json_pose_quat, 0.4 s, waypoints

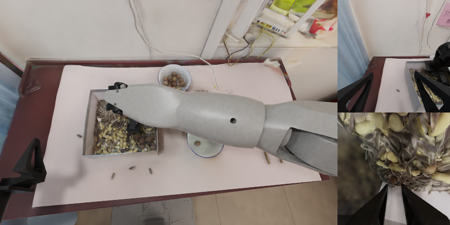R 563 36 50, 36 -22 -91, 16 97 -17, 31. L 378 295 244, 99 1 -14, 1 -100 0, 89. Camera 298 3 603, 38 -11 -92, -6 -99 10
{"right": {"position": [0.563, 0.036, 0.050], "rotation": [0.189, 0.063, 0.975, -0.098], "gripper": 0.031}, "left": {"position": [0.378, 0.295, 0.244], "rotation": [0.002, -0.755, -0.002, -0.655], "gripper": 0.089}}

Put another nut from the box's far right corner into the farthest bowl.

{"right": {"position": [0.564, 0.028, 0.028], "rotation": [0.189, 0.062, 0.975, -0.099], "gripper": 0.032}, "left": {"rotation": [0.002, -0.755, -0.003, -0.655]}}
